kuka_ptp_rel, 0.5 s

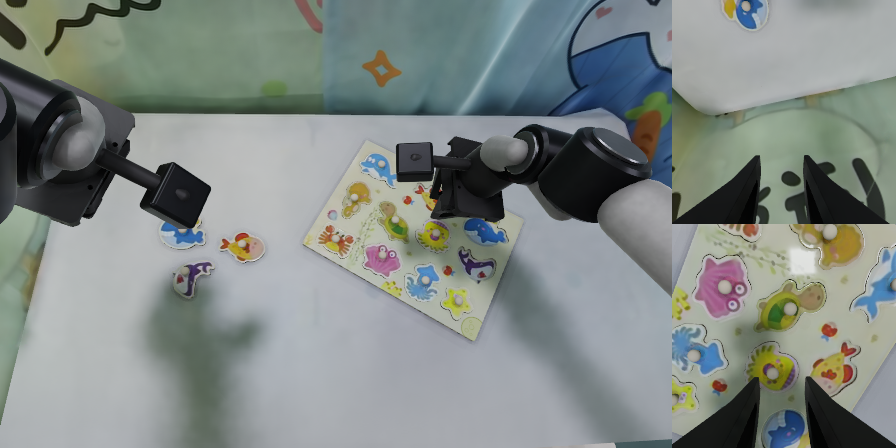R joints -42 56 -47 -97 -2 26 -67, 482 -235 97, 3 26 -97, 100 -9 1, 28. L joints -108 33 -105 -98 11 35 -65, 440 166 249, 13 36 -92, -95 32 -1, 27. Camera 251 -48 607, 37 -7 -93, -5 -100 6

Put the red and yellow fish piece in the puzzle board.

R: GRIP(28.4)
L: PTP_REL {A1 -6.68, A2 5.95, A3 0.41, A4 0.11, A5 -5.02, A6 -16.21, A7 -2.97}
L: GRIP(28.4)
